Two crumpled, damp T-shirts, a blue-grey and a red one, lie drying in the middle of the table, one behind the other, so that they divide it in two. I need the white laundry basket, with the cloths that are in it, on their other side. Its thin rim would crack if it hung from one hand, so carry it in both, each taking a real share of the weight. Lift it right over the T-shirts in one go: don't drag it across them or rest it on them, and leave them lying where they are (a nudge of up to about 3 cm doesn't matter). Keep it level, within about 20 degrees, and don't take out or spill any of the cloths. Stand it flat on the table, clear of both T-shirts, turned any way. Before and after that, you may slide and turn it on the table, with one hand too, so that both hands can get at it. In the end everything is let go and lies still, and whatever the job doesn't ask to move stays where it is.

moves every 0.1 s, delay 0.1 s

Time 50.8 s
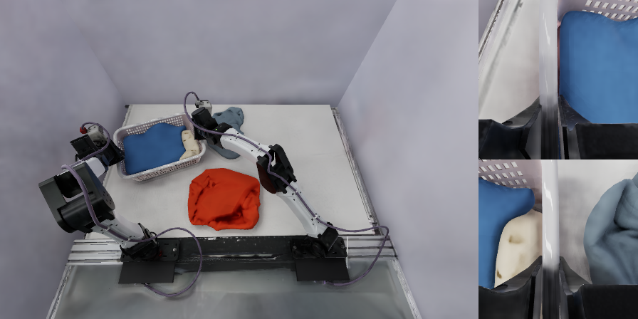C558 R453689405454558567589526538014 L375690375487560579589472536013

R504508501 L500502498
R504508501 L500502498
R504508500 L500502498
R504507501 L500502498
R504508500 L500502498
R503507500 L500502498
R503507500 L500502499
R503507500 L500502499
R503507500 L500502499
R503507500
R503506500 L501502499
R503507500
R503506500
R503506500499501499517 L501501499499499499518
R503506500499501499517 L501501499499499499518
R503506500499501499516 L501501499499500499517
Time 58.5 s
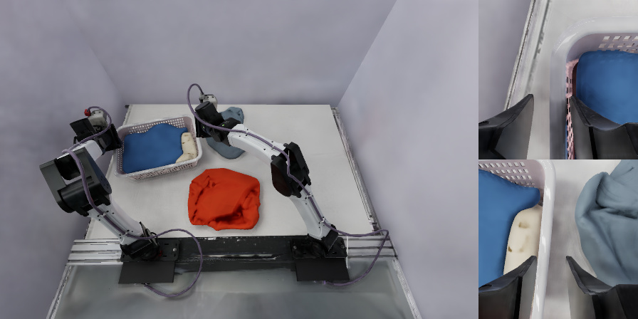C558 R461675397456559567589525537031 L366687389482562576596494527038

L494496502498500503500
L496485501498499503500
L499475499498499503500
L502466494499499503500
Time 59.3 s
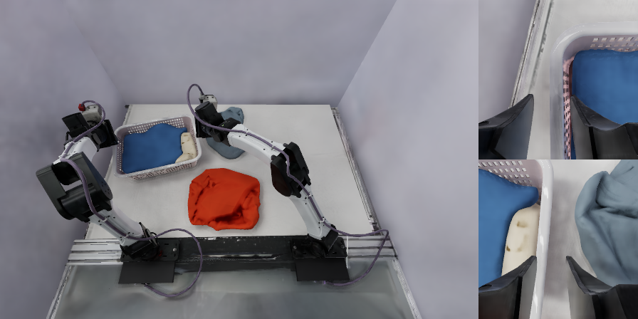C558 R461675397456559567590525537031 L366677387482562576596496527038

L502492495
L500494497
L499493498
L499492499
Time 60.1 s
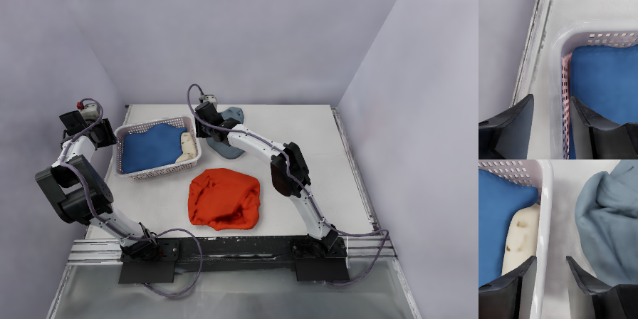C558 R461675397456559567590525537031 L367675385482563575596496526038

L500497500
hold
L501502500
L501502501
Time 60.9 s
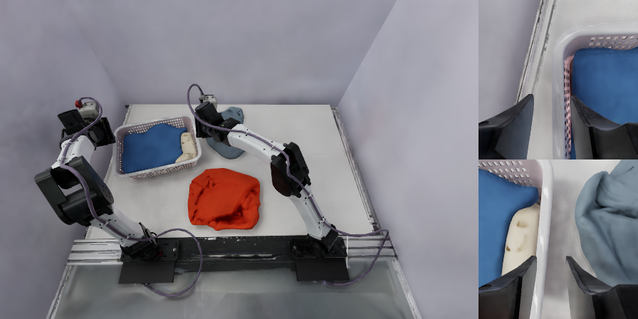C558 R461675397456559567590525537031 L366673385480563575596498527038

hold
hold
hold
hold
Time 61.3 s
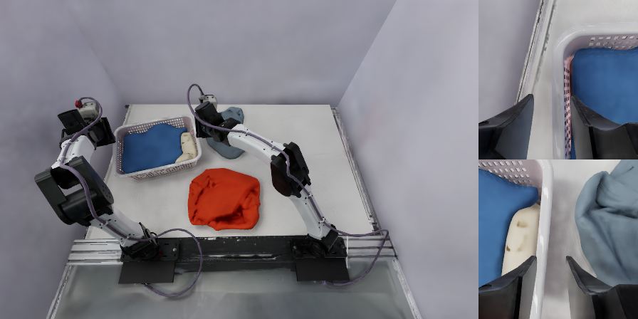C558 R461675397456559567590525537031 L366673385480563575596498527038

hold
hold
hold
hold
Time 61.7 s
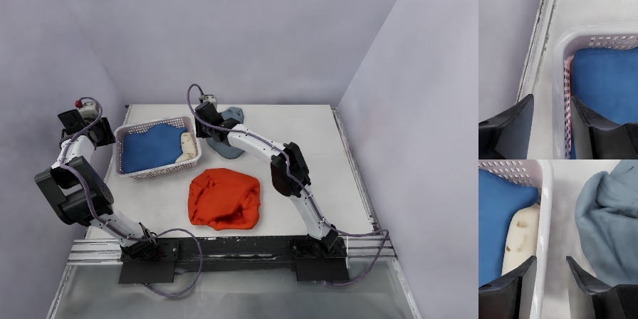C558 R461675397456559567590525537031 L366673385480563575596498527038

done
